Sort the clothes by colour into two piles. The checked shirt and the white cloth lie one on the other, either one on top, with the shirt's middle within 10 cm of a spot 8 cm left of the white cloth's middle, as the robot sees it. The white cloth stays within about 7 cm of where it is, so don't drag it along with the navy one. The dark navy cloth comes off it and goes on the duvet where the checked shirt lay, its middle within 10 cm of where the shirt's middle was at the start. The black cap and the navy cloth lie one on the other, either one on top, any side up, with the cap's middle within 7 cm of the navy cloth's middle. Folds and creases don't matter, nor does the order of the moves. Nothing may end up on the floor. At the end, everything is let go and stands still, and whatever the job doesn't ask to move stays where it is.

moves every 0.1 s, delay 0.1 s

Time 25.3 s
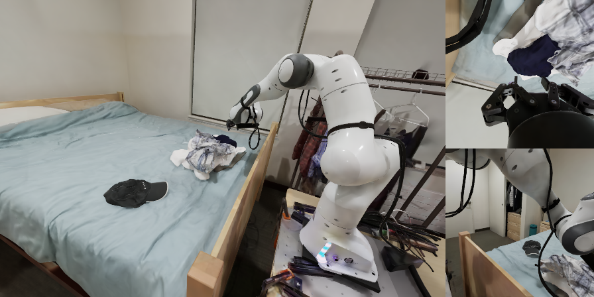C525 R530599540480580557407502464066e576499408

R491501514
R491501514
R491501514
R492501514
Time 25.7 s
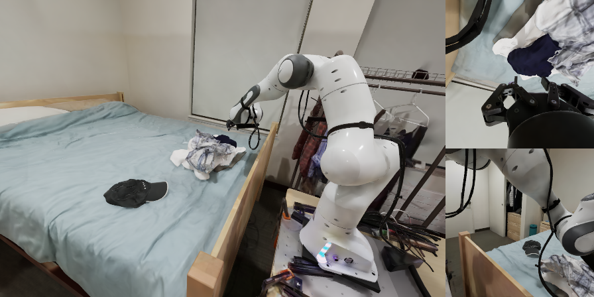C525 R529599540480580557407502464066e576500409

R495499512
R497498509
R499497505
R499497501
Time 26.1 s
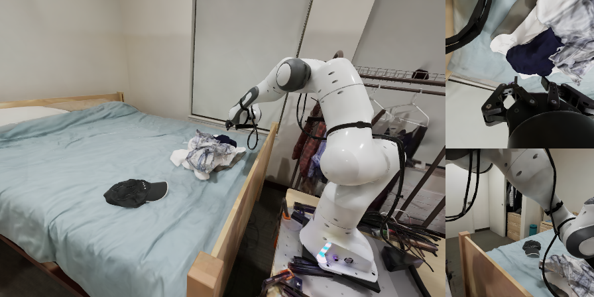C525 R528600544479579558407502463066e576502410

R500498498
R500499497
R501499497
R501499497
R501499497
R501499497
R501499497
R501500497
R501500497
R501512506
R500524515
R500536523
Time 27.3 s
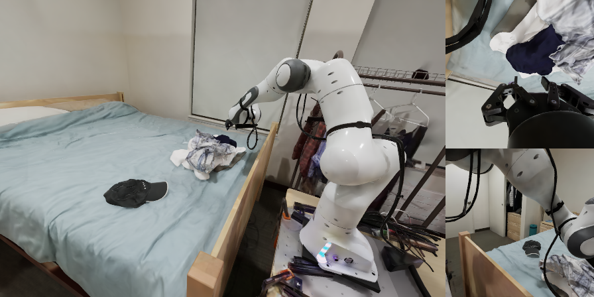C525 R528601544479579557407502463066e576505412

R498533524
R496536531
R494537535
R494535535
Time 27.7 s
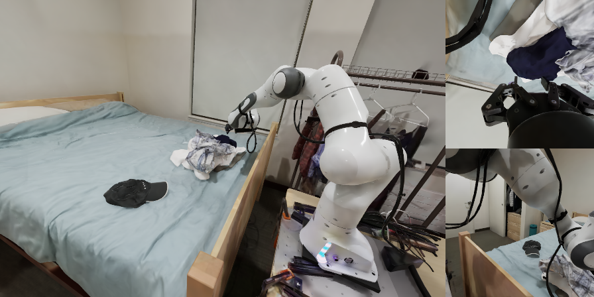C525 R529611550479579557407502463066e575513417

R493535534
R493532531501500500500
R492524527
R492520524
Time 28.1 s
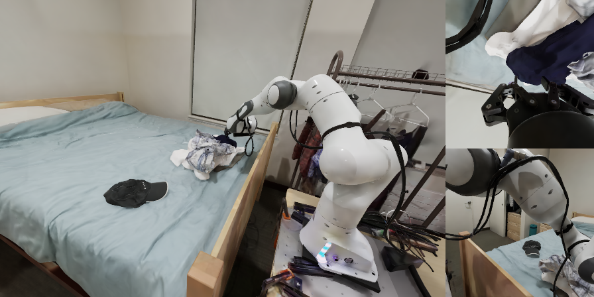C525 R528619555479579558407502463066e574521421

R493517522
R494516520
R495515518
R496514515
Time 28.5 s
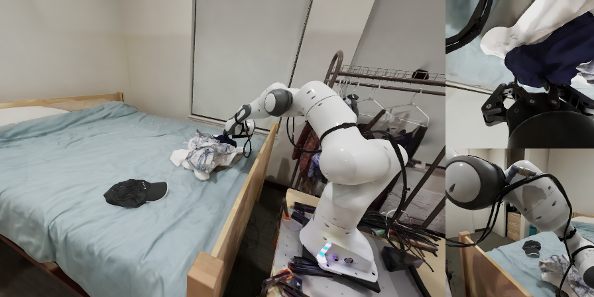C525 R526622559479579558407502463066e573528423

R497515514
R497516513
R497517513
R498516511
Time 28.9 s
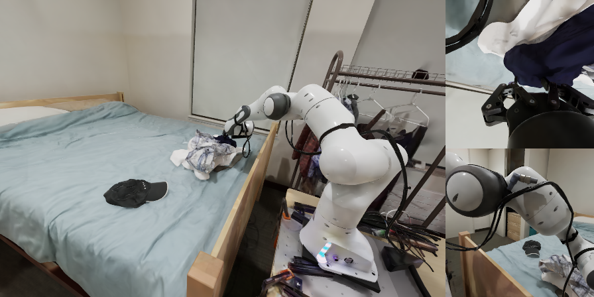C525 R525623561479578558407502463066e573532424

R498515509499501499460
R499514507499501499460
R500513506499501499460
R501513505499501499460
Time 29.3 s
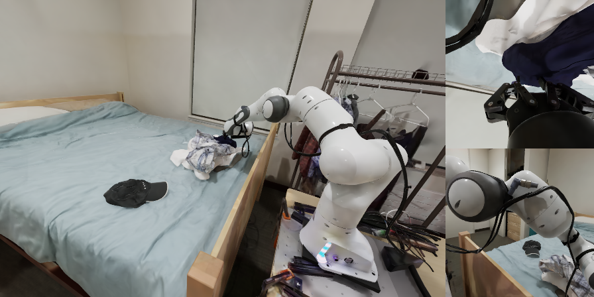C525 R524623562478579558407502463045e573534424

R503514505499501499460
R504514505500501499465
R504512504500501499473
R502510502500501499482
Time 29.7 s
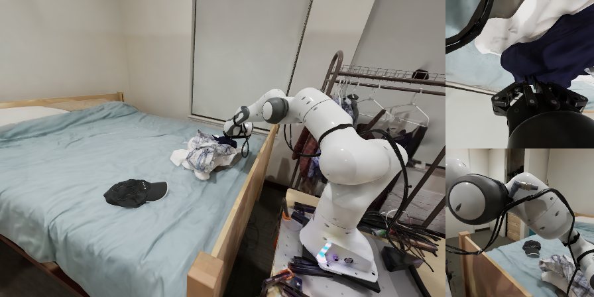C525 R525624563479579558407503463009e573535424

R499509500499501500490
R498507500499501500490
R498506500499501500490
R498506500
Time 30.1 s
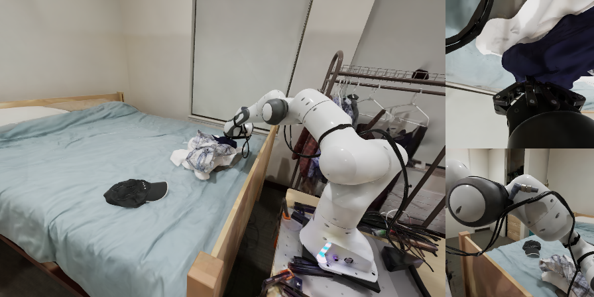C525 R525625563479579558407503463009e573536425

R498506500
R498506500
R498506500
R499506500
R499506500
R499506500
R499506500
R499506500
R499506500
R499506500
R499506500
R499506500
R499506500
R499506500
R499506500
R499506500
R501494493
R504483486
R507462482
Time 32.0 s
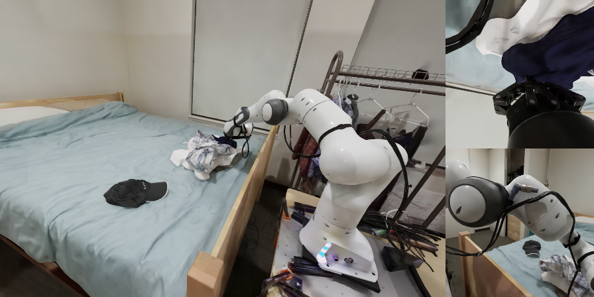C525 R525625563479579558407503463009e573534424

R510444479
R513426476
R515415473
R513435473
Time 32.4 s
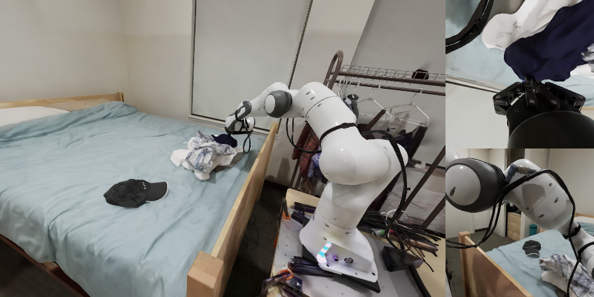C525 R527610562479578560407502464009e574525422

R513434471
R514432470
R515424470
R516416469
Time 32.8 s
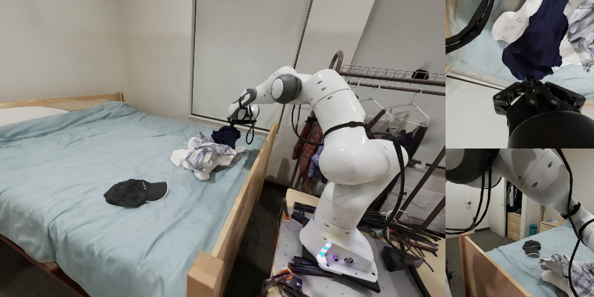C525 R530592559479578559407502464009e577511416

R513435472
R513435471
R513434471
R510450475
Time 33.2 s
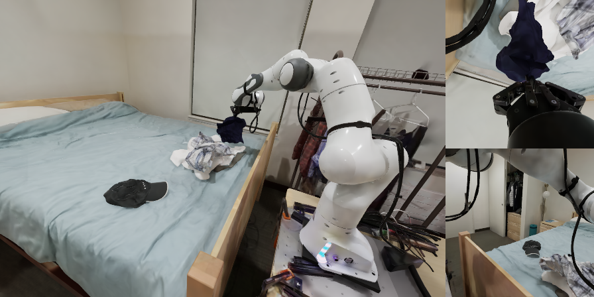C525 R533573556479579558406501465009e580500410

R508465478
R506481482
R504491485
R503493487
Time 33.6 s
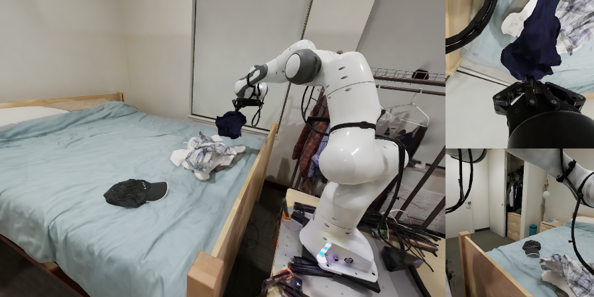C525 R534567553479579558406501465009e581495406

R503491489
R502489490
R501490492
R501494494
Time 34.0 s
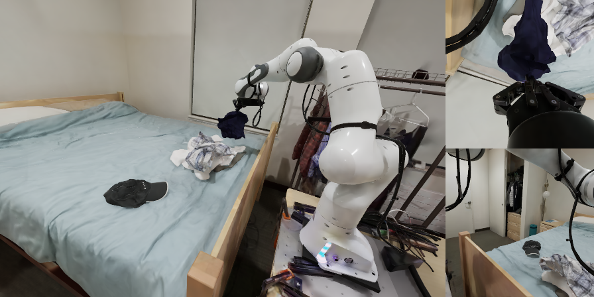C525 R535565551480579558407502464009e582494405

R499499497
R498502500
R498503502
R498502503
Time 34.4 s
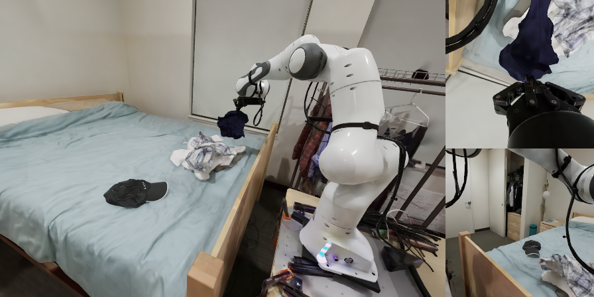C525 R535564549480580557407502464009e582492403

R499501504
R499500504
R499500504
R499501504
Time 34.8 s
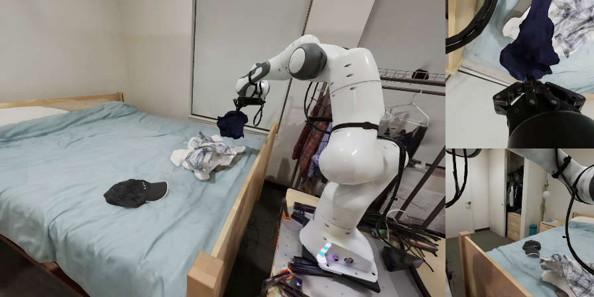C525 R535564549480579557407502464009e582492403

R499501504
R499501503
R499501503
R499500503
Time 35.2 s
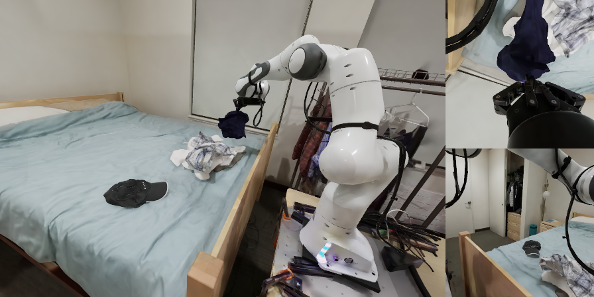C525 R535564550480579558407502464009e582492403

R499500503
R499499503
R499499503
R499499502
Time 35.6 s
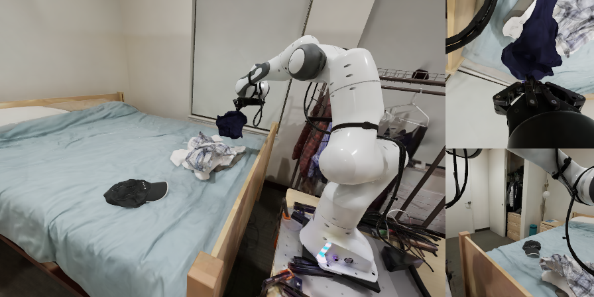C525 R535564550480579558407502464009e582492404

hold
hold
hold
hold
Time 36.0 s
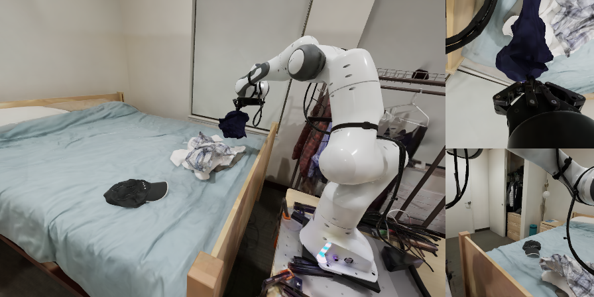C525 R535564550480579558407503464009e582493404

hold
hold
hold
hold
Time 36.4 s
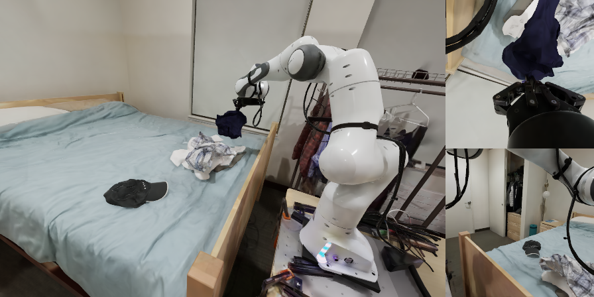C525 R535564550480579558407503464009e582493404

hold
hold
hold
hold
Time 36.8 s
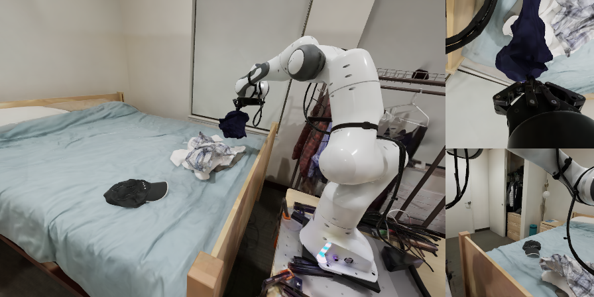C525 R535564550480579558407503464009e582493404

hold
hold
hold
hold
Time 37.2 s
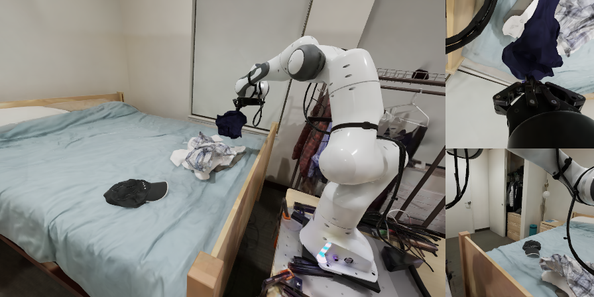C525 R535564550480579558407502464009e582493404

hold
hold
hold
hold
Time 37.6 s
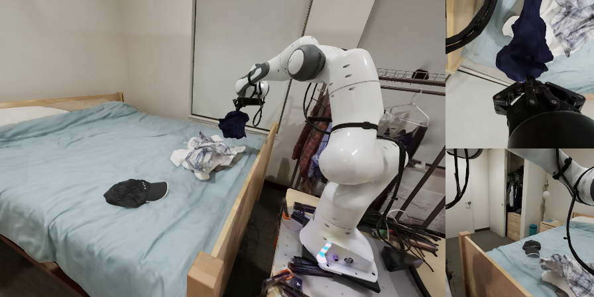C525 R535565550480579558407502464009e582493404

hold
hold
hold
hold
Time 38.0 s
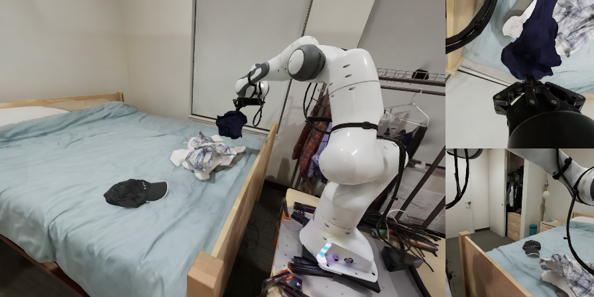C525 R535565550480579558407502464009e582493404

hold
hold
hold
hold
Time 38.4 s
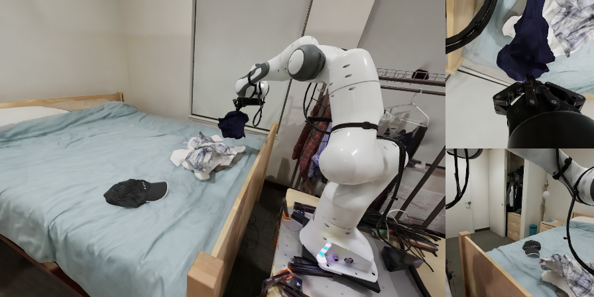C525 R535565550480579558407502464009e582493404

hold
hold
hold
hold
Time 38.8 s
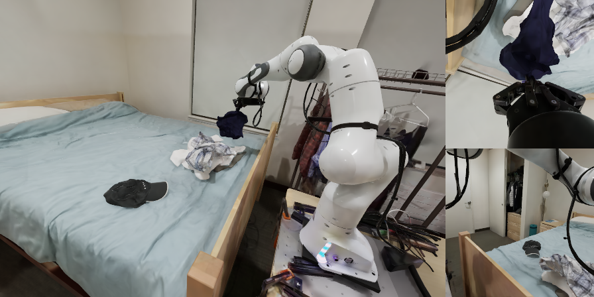C525 R535565550480579558407502464009e582492404

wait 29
R494496487
R488493474
R482490461
R485491462
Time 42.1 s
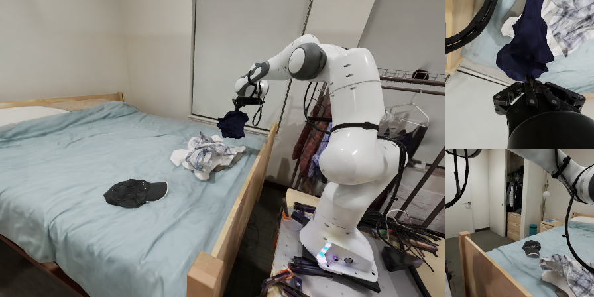C525 R532563547479579557407502463009e581490401

R486490459
R489490458
R489490455
R492492462
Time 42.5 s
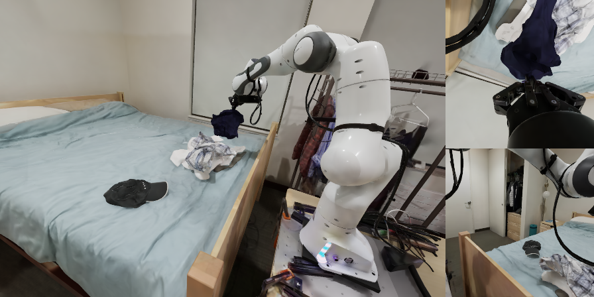C525 R524559534479580556407501463009e581484393

R492493460
R492493459
R489493455
R491494462
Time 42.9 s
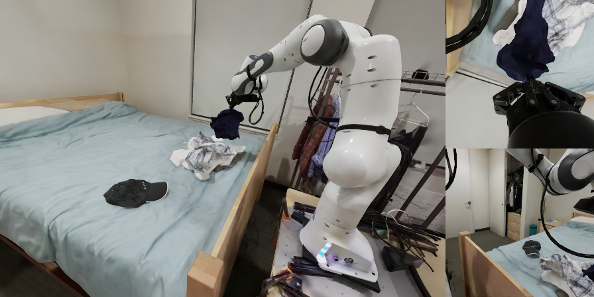C525 R521557525480580556407502463009e582480386

R490495460502499500491
R490495459501497500491
R489496455501496499491
R492497463501497499491
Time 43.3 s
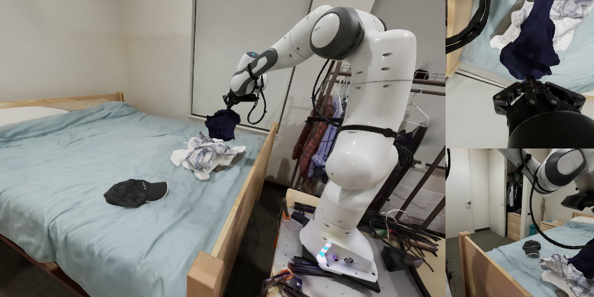C525 R516556513479581555408502461009e583476379

R492498460500496499491
R491499458499496499491
R489500454499495499491
R491500461499495499491
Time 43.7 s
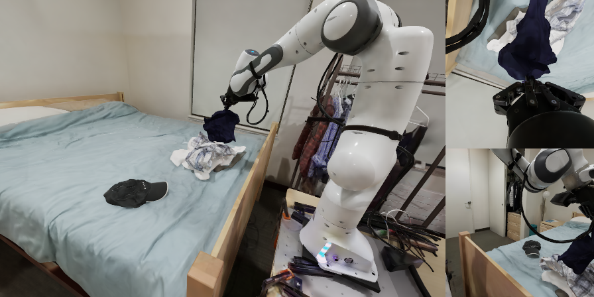C525 R512555502477581554410503457009e586474373

R491501458498495499491
R491502456498495498491
R490503452497494498491
R492502459498495499491
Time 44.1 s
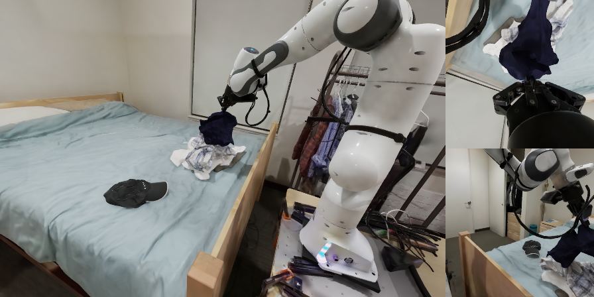C525 R507556489476583550412503452009e589471367

R492502458498495499491
R491502457498494499491
R488502452498494498491
R490502460498495499491
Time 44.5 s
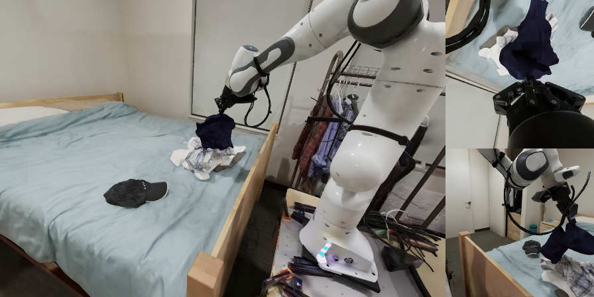C525 R503557477474585546415503447009e591470362

R491501459498495499491
R491502458498494499491
R489502454498494499491
R491501461498495499491
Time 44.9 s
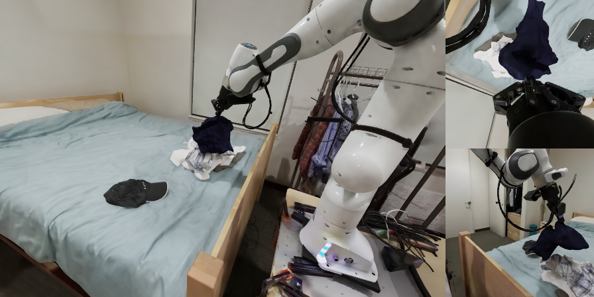C525 R500558467473586543418503442009e594469358

R490501460498495499491
R490501458497495499491
R487502453497494499491
R489502461497495500491
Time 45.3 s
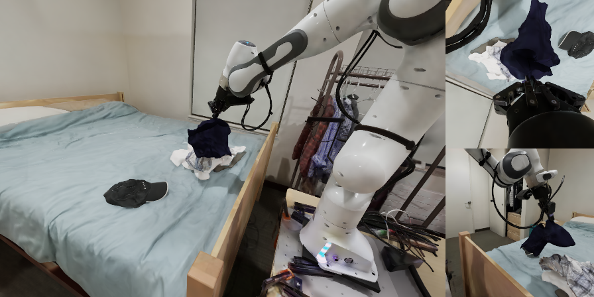C525 R496558456473588540422504437009e596469354

R489502460497495500491
R489502458496495500491
R486502453496495500491
R488501460496496501491
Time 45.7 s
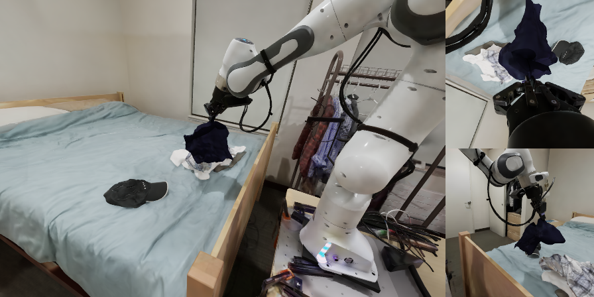C525 R493559444473589536426504433009e598468351

R488503459496495501491
R488505458496495500491
R487507454496494500491
R489505462496495500491
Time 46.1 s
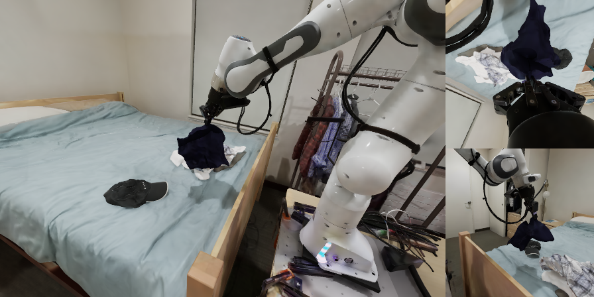C525 R489561433472591532430503429009e600468348

R489510462496495500491
R489515462496495500491
R487520459496495500491
R489517466496496501491
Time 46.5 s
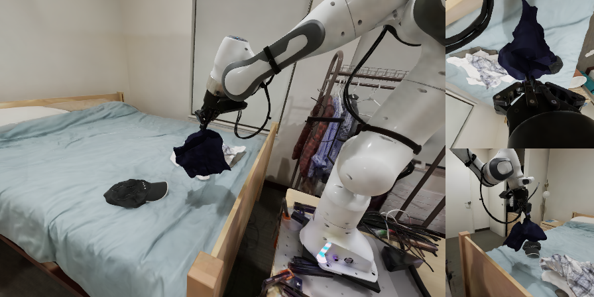C525 R485565420472592527435503424009e600468347

R488522469497498502491
R487528472498499503491
R485534470499500503491
R486530476
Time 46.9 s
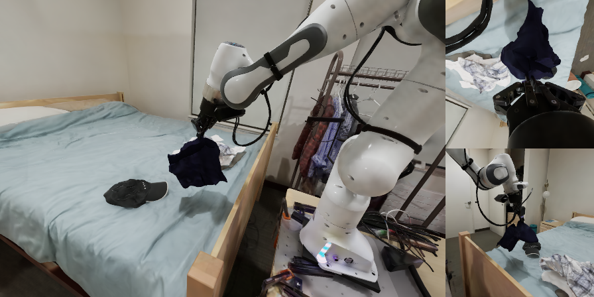C525 R484571412472593525436501424009e599468347

R487534481
R487538484
R487544485
R488537488
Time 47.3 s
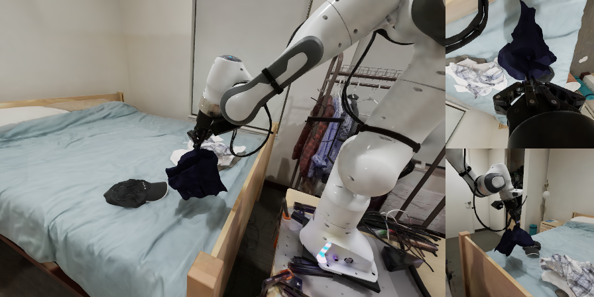C525 R482581406472593525436502424009e595469348

R488539488
R487540489
R487544487
R488537489
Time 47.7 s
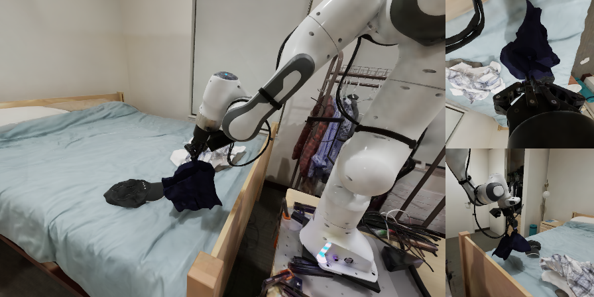C525 R480592402472592527435503424009e588470353

R491540491498500503491
R492542494498500503491
R493533496498500503491
R498531504498500502491
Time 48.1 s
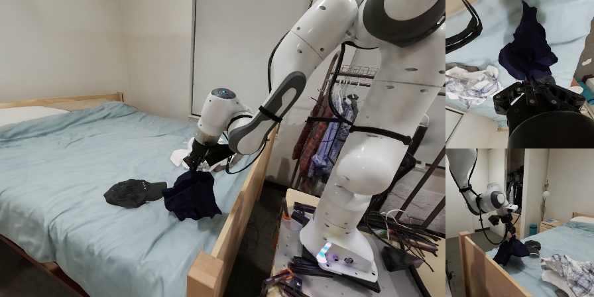C525 R481604400472592527435503424009e582471359

R502530513498500502491
R506531520498499502491
R508534523497499502491
R508535521497499502491
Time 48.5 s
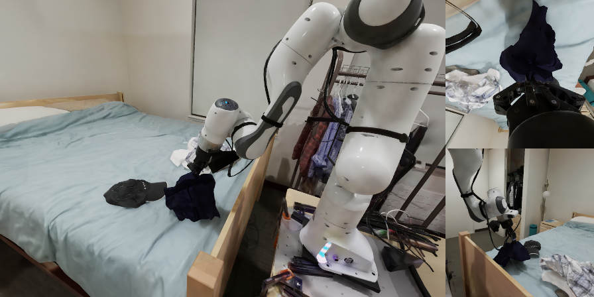C525 R485609406472592528435504424009e578473364

R506534516496499502491
R503532510496499502491
R498526501496499501491
R497523498496499501491
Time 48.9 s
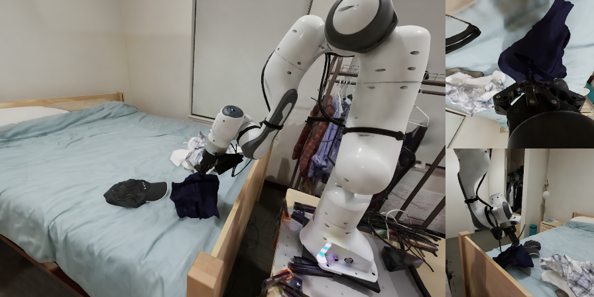C525 R490616413472592528435503424009e575475369

R495520497497498501491
R495517498497498502491
R496516500497498502491
R495513499497499502491
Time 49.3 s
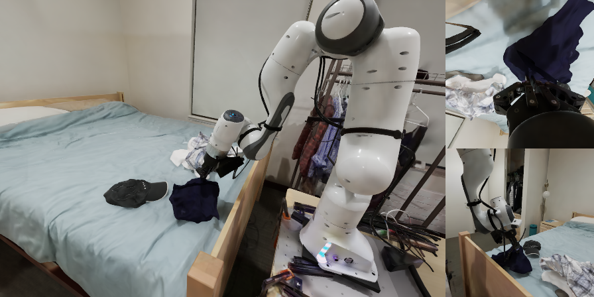C525 R491619414472592527435503424009e573477372

R495512499497499502491
R496512499498499501491
R497513500
R497512500498498501491
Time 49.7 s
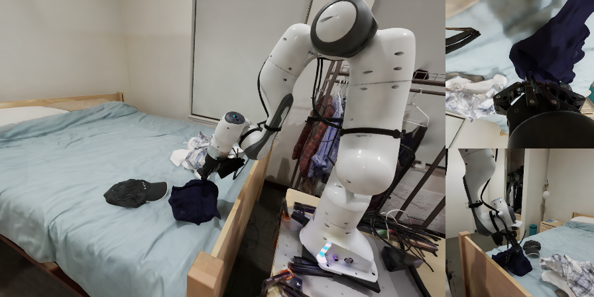C525 R492621415472592527435502424009e572478373

R496511499497499501540
R495510499497499501540
R495508498498499501540
R494508497498499501540
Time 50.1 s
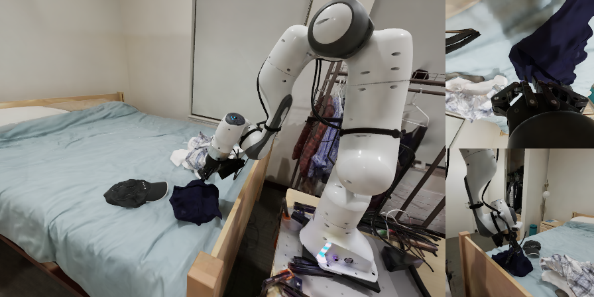C525 R492622415472592527435502424027e571478373

R494507496498499501539
R495507496498499501530
R496505497498499501521
R498503499499499501513
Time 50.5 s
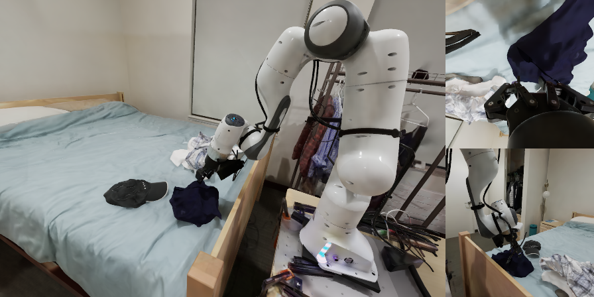C525 R491623414471592525435500424062e569479374

hold
hold
hold
R500498499
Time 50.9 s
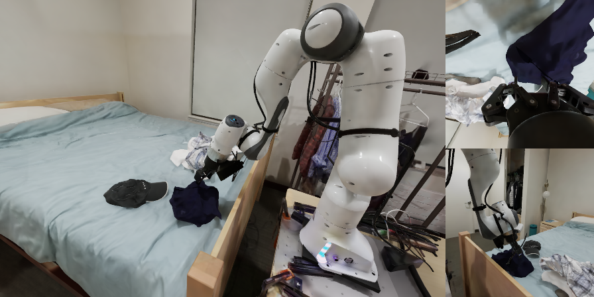C525 R490624414470592525436500423066e568480375

R501498499
R501498500
R501498500
R501498500
R501498500
R501498500
R501498500
R501498500
R501498500
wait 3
R502500499
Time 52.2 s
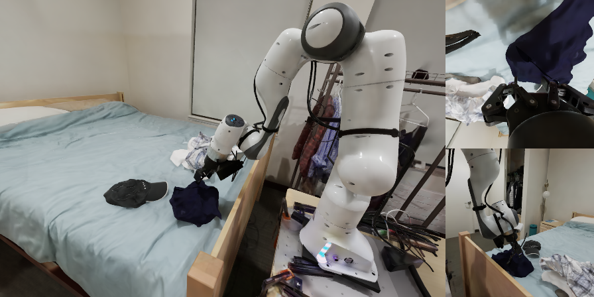C525 R490623414470592525436500423066e569480375

R502501499
R502501499
R502501499
R502501499
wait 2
R507480495
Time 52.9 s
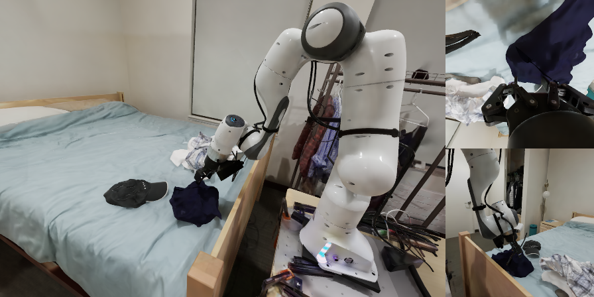C525 R490624414470592525436500423066e570479374

R507478495
R512462490
R514466491
R510460490501496497500
